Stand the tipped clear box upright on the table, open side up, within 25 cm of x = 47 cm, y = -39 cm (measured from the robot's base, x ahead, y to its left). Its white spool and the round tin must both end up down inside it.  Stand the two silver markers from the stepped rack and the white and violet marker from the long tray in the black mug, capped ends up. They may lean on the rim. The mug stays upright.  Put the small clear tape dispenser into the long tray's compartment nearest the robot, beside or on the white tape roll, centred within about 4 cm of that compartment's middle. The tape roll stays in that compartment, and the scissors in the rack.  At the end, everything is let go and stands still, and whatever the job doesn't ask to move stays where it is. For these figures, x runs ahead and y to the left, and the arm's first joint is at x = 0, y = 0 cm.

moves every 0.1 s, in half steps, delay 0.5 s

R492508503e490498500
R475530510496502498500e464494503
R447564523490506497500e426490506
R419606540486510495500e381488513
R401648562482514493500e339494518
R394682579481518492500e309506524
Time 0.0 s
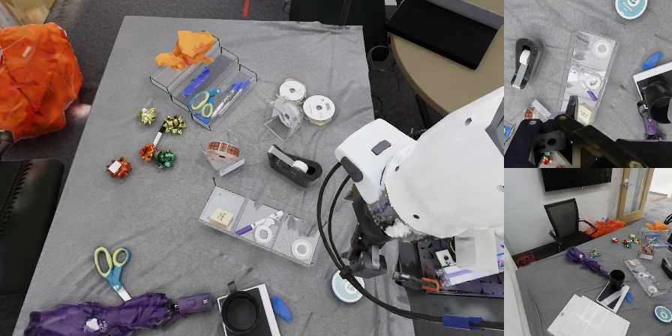C563 R535628285493599513483512402088e653537299

R400708593483520491500e292522532
R413718600485520491500e292540535
R429712601489520493500e303554536
R447692592494518495500e327562535
R462656578495514496500e362560531
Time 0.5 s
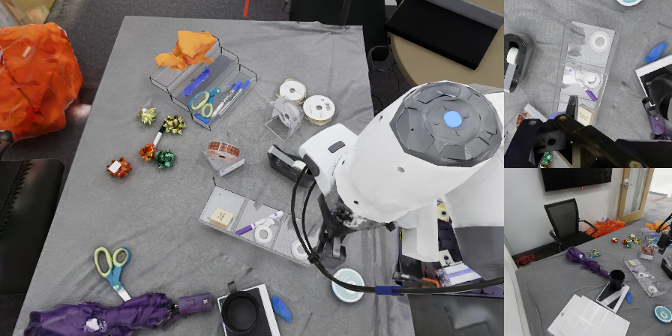C563 R523646292495600506476505403088e637537302

R470606556498508497500e404548523
R475554530e447530513
R477516513
R480494503
R484488502
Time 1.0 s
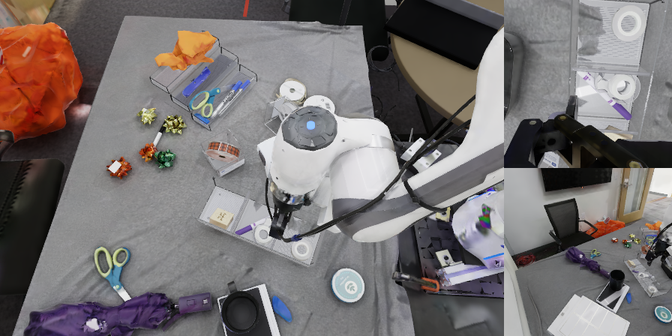C563 R515685311500600501463501407088e607543307

R488490504
R491492502
R494494502
R497496502
hold
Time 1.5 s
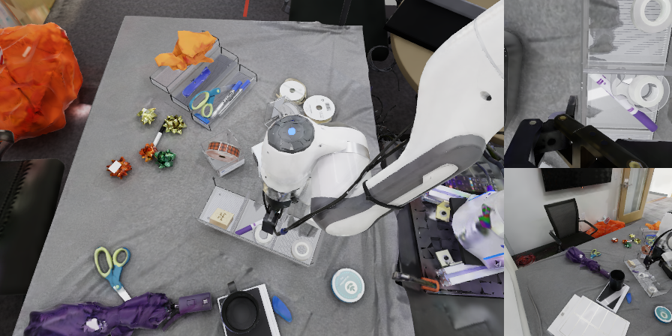C563 R513693314501600500461501408088e598548309

hold
hold
hold
hold
hold
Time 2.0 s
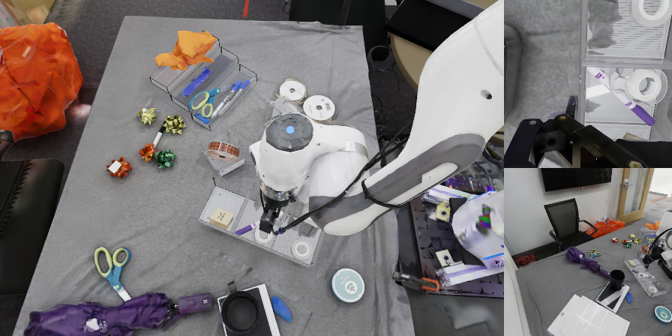C563 R511692315500600500462500408088e598548309

hold
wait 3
R497512500500500500460
R494524499500500500460
R493538501500500500460
R488550501500500500460
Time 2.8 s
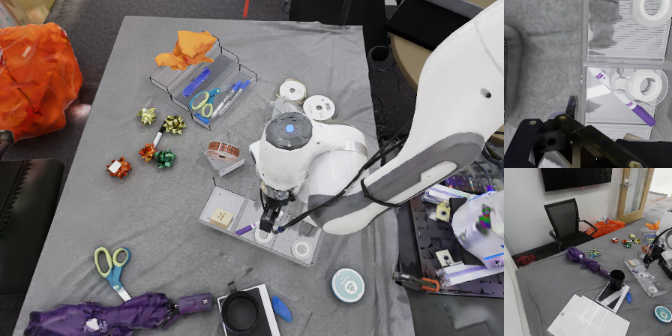C563 R511692315500600500462500408088e598548309

R486560501500502503460
R481566502500502503465
R484568502501502504474
R484568502501500504485
R488558501501500504495
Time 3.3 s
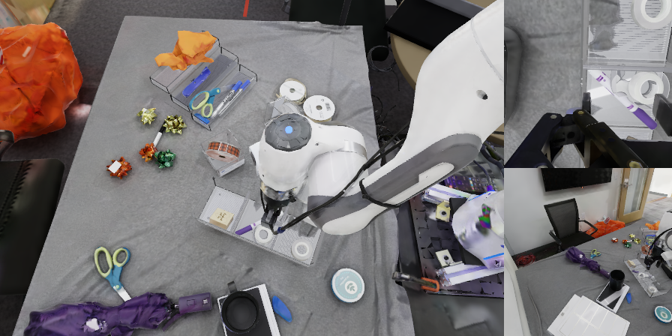C563 R512694315502600500462501408055e596549310

R490548500
R493538501
R496532501
R494524502
R494518502
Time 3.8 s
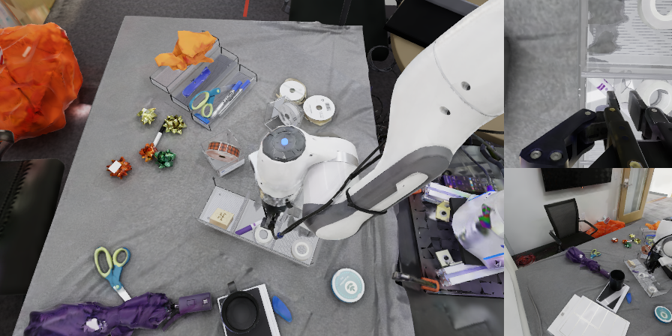C563 R512704315502600499461500408019e590553310

R493514501
R493512501
R493510501
R493510501
R496510501502500503481
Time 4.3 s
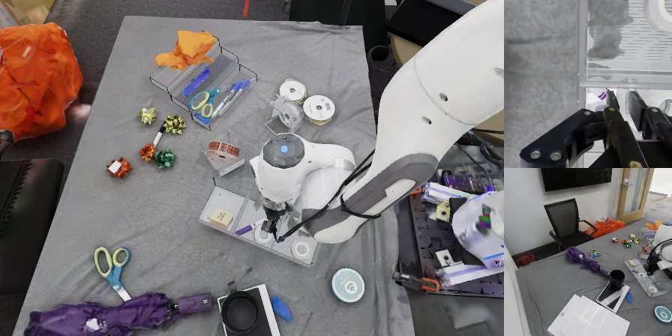C563 R512709315502600499461500408019e587556311

R497510500501500502481
R498506501503500500484
R500502500502500499494
R502486499
R506472498
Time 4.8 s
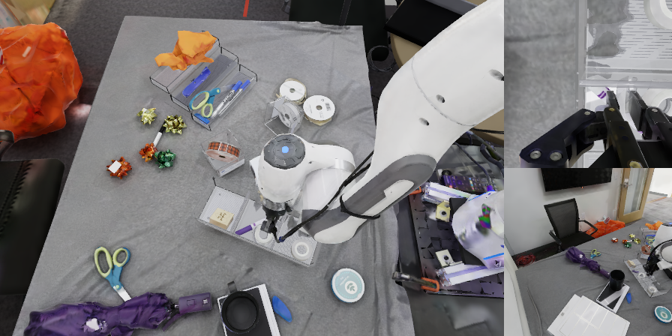C563 R511709315500600499461499408016e586556311

R507446499
R507418499
R510402500
R513398497
R518422497
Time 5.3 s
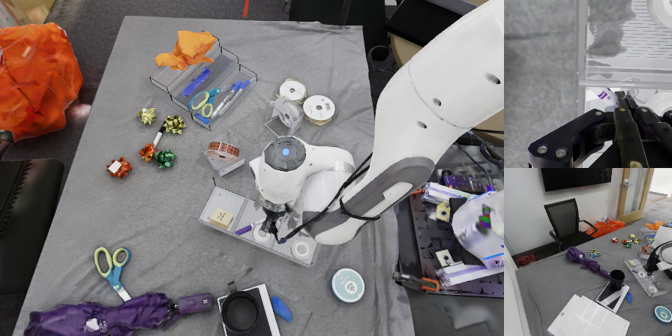C563 R511710315500600500462500408003e587556311

R524448494
R527472492
R527484492
R525486493
R522484493
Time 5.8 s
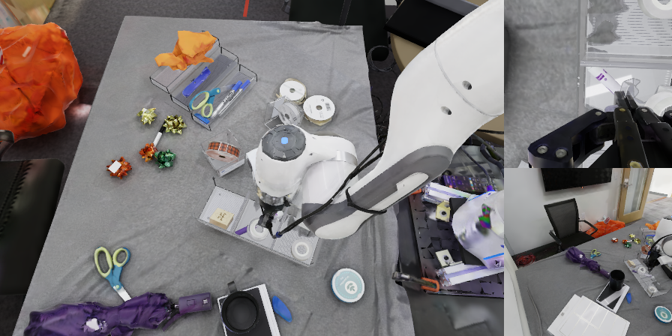C563 R509698316499600501462500408003e591552310

R518484494
R512484493
R506488495
R502494496
hold
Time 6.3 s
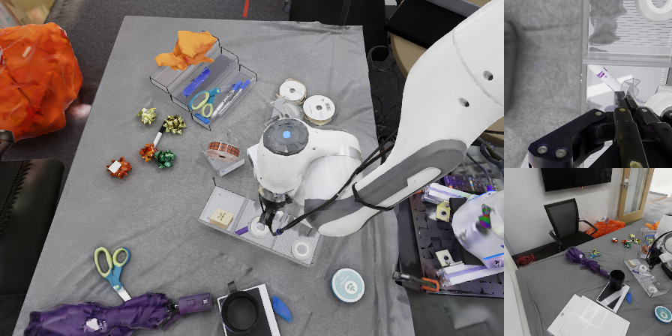C563 R511697316500600501462501408003e595550310

R498504501
R498506501
R497506502
R496504501
R496504501
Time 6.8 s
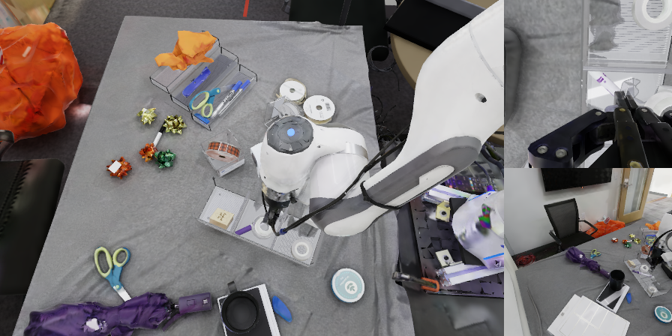C563 R512694315500600500461501408003e597548309

R496504501
R496504501
R496504501
R496504501
R496504501
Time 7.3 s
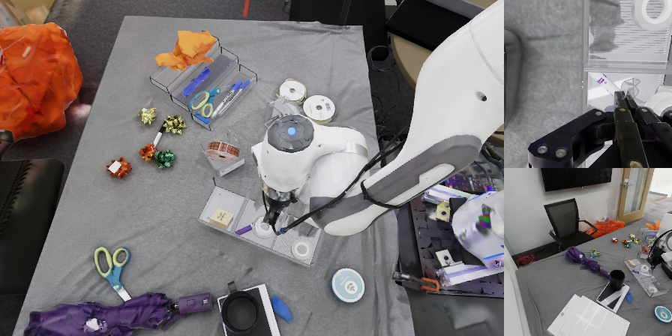C563 R513694315501600500461500408003e597548310

R496504501
R494502499
R494502499
R494500499
R496500501
hold
R515500493
R534500489
R561500478
R586498471
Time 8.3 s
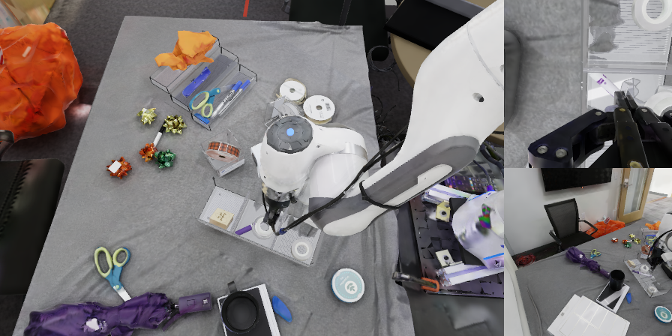C563 R512695315501600500461500408003e596549310

R592490472
R598488470
R602488469
R588502473501504504497
R568516477501504504497
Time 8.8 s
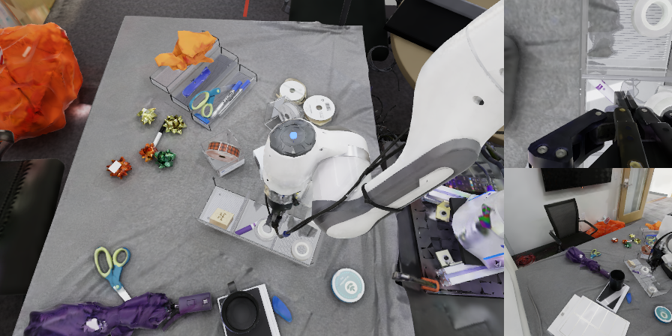C563 R516697313501600500462500407003e598548309

R545530486502506503497
R527538492
R516538495
R512536499
R511532501
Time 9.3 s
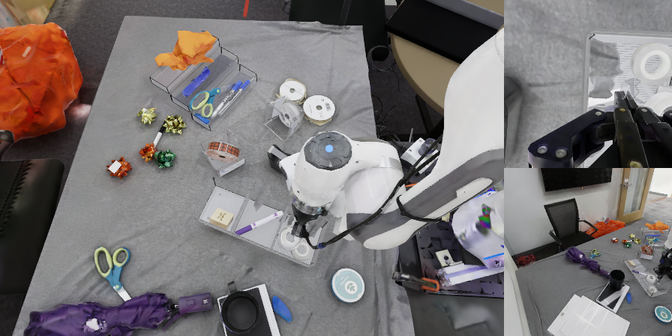C563 R530699308501600499463500407003e602546308

R508528504
R508518504
R508508504
R506502505503502500520
R505500504503502500520
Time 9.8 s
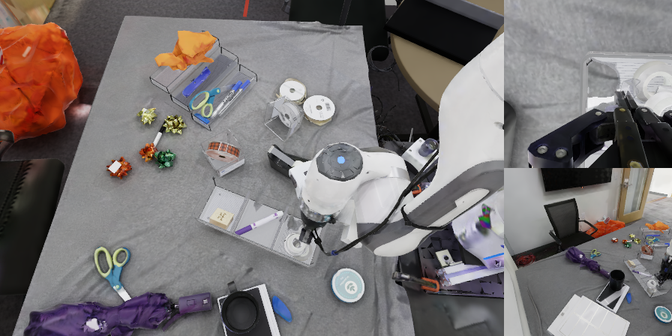C563 R533705307500600499462499408003e599547308

R505498504503502500518
R505498504503502500508
R505498504
R505498504
R507480502
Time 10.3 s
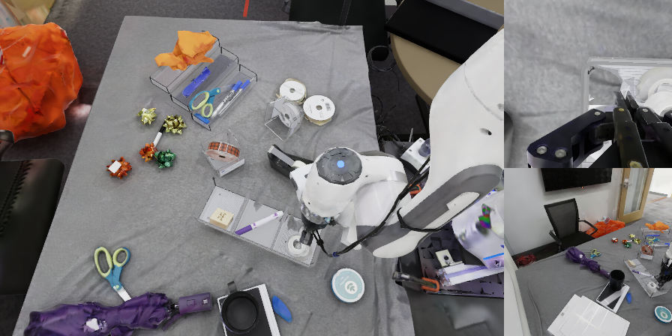C563 R533708307501600499462499408015e597549308

R507462499
R507440499501498502500
R508420501
R498426501502486499505
R488438501500478497505
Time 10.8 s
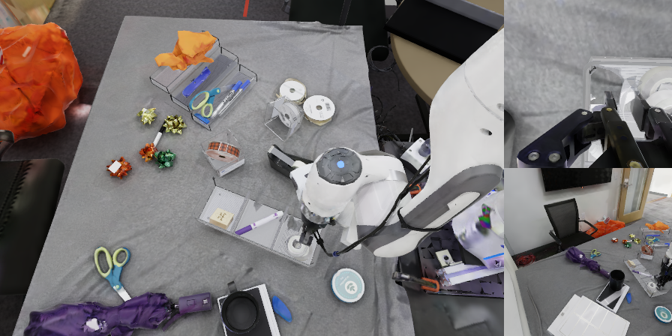C563 R533708307501600499461500408023e598548308

R470460500500464497500
R451476502499456496500
R438488505499450496500
R428496508499446496500
R423502509499446496500
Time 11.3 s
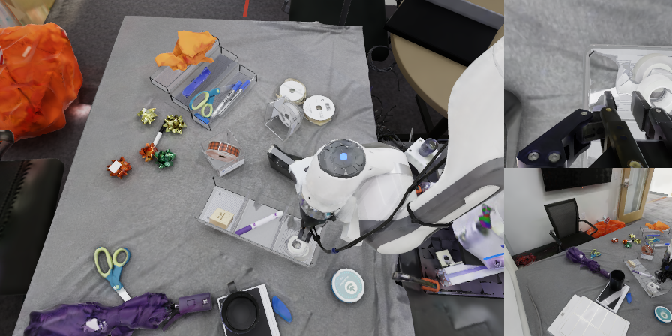C563 R530699308498600500464500407028e602545307

R421508508498446494500
R419508507498446494500
R416508507498446494500
R418508505498446494500
R424508503498450494500
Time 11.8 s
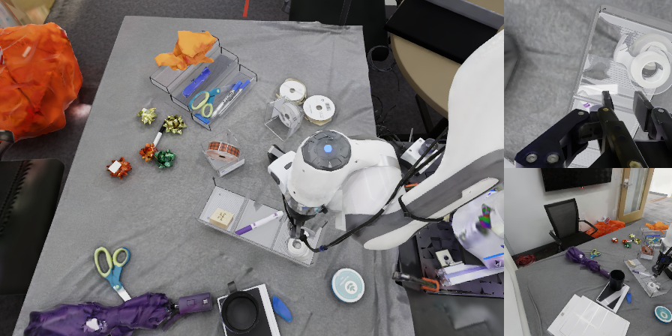C563 R520694309497600501492501400028e602546308

R441508503496460495500
R453516501496468495500
R464520500496474495500
R469522499496478495500
R476518496496482495500
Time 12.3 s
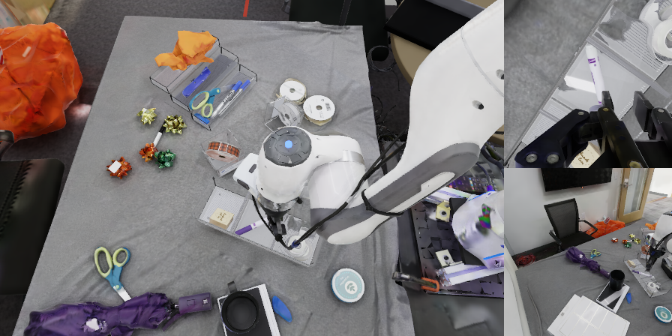C563 R506695311498600501523502403028e594550310

R484518495498486497500
R489518496498490497500
R492518496498492497500
R492520496498494497500
R492520496496494498500
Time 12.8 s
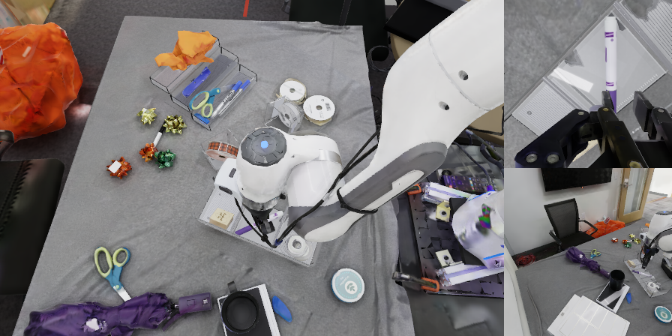C563 R500697311498600501536502407028e589554312

R490514497496494498500
R489508496497494500500
R489504496497494500500
R490502497
R492500496
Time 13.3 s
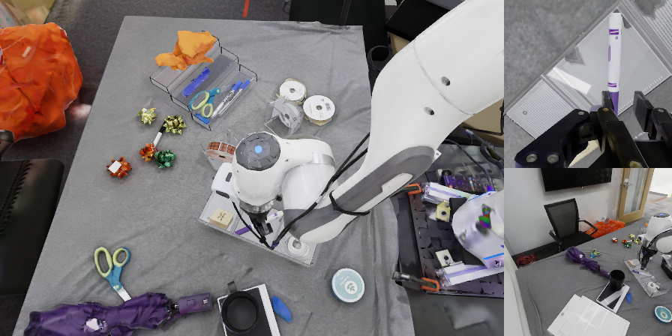C563 R499701311500600501539501408028e586556313

R492500496
R493502498
R496502498
hold
hold
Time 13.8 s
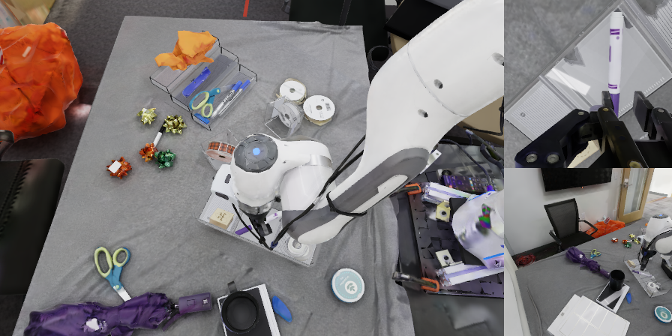C563 R499702311500600501540501408028e585557313

hold
R503498498
R503498498
hold
hold
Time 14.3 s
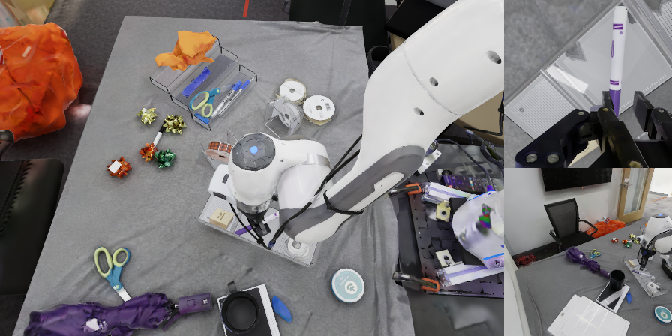C563 R498702311500600500541500409028e585558314

hold
R500514500
R500530500
R498548501500498500500
R496562501500496503500
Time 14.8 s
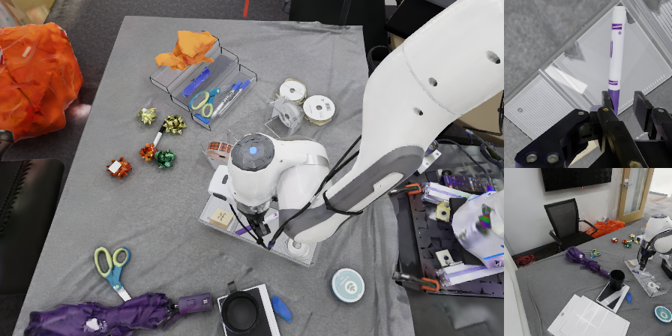C563 R498702311500600500542500409028e584559314

R490560503
R489552506501496504500
R487542510
R486534511504498505500
R489522511504498505500
R490514510504498505500
R491508507504498505500
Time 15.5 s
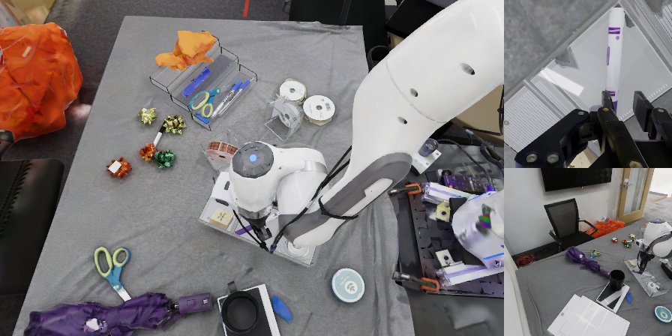C563 R499710310502600498542498409028e581562315

R491506507504498505500
R491506507504498505500
R493506508
R497506502502500503472
R498504501501500502472
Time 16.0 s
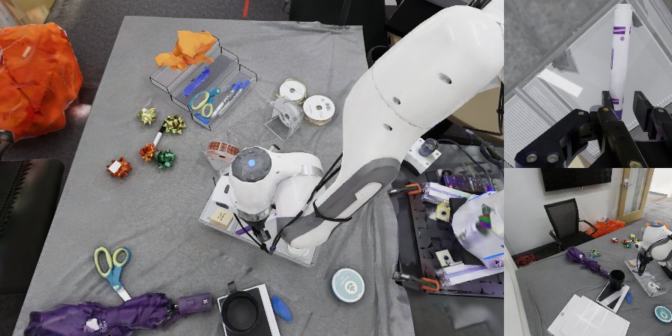C563 R499714310502600498543497410028e578565315

R500500500500500500475
R502498499500500500485
R512492499500500500485
R524486499500502500485
R532472498
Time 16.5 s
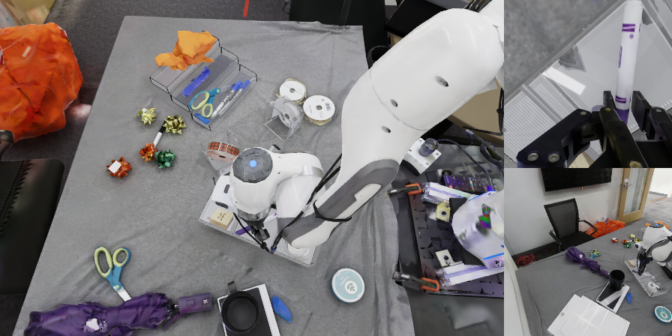C563 R498715311500600500544500410020e578565315

R539458498
R537434499
R536414497
R534396499
R535386496
R534394494
R535406493496502495490
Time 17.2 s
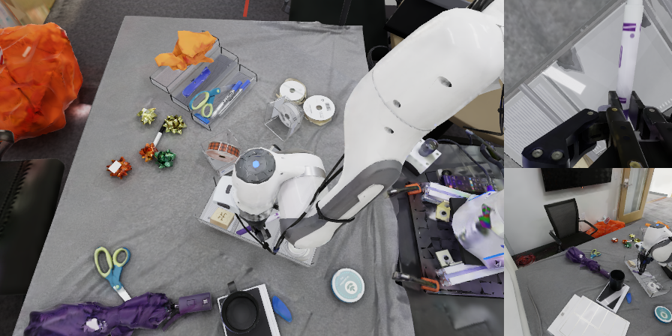C563 R499713311499600500544500410015e579564315

R535436493496500495490
R534462494496500495490
R534480494495498494490
R531490494495500494490
R528490494494500495490
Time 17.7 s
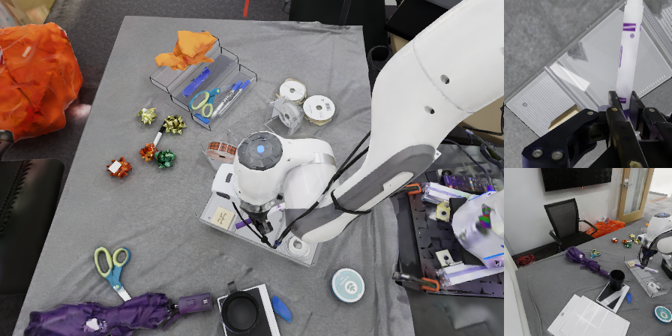C563 R499697312498600502543502410015e588556313

R525488493495500496490
R520486497
R514486499
R509490498
R504496499
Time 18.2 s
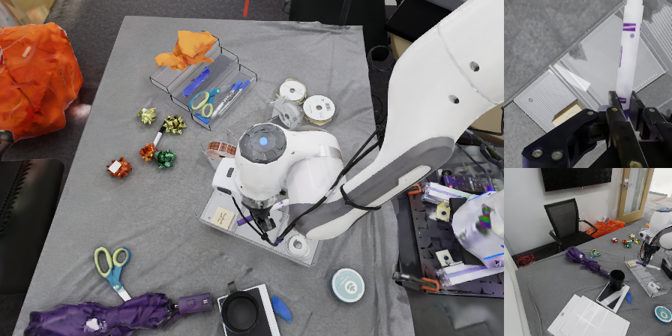C563 R500694311499600501543502410015e591552313

hold
hold
R497504500
R496504501
R496502501
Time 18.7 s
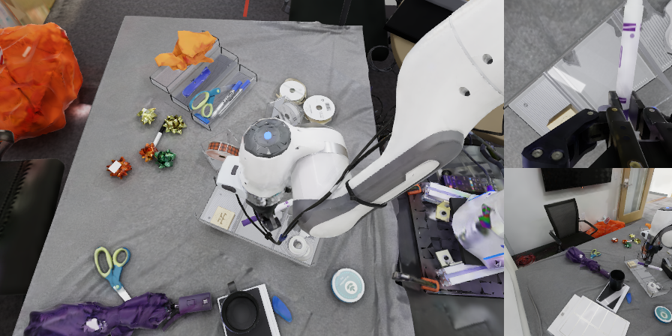C563 R503692311500600500543500410015e593551313

R496502501
R496502501
R494502499
R494502499
R494502499
R494502499
R494502499
R494502499
R496502501
R496504501
R497504500
R497504500
R497502500
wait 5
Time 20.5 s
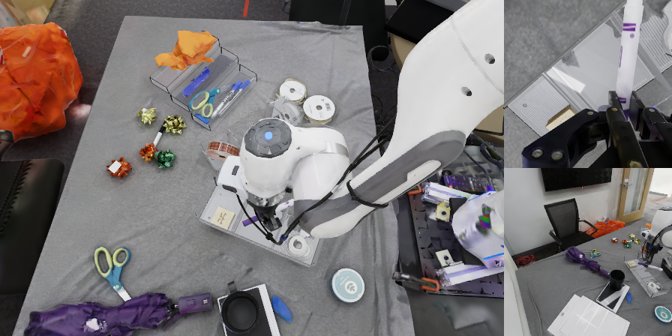C563 R503692311500600500543500410015e594551313

R499496496501506502490
R497492492501514502490
R496486485502528506490
R494478479502540509490
R496472475503548510490
R500466474503554510490
R506460475504556512490
R510458477504556512490
R513458477507556512490
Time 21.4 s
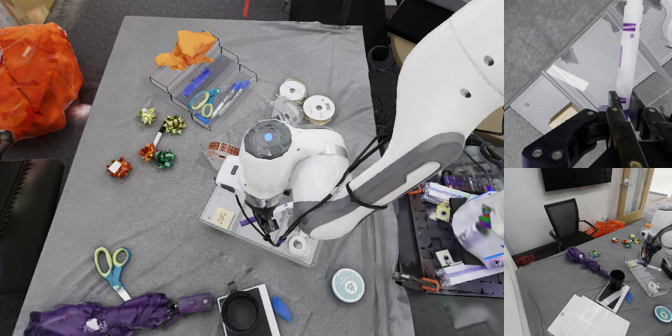C563 R501691309497600500534501406015e593551312

R512458480507554512490
R514458482507554512490
R514460482507554512490
R514460482508554514490
R512460480509554515490
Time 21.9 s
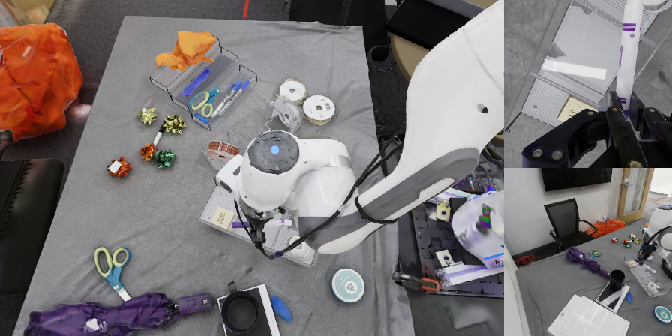C563 R498687303491600502500502400015e595550308

R511460479511554517490
R510460477512554519490
R510460477513552520490
R510460477516552521490
R510460477519550521490
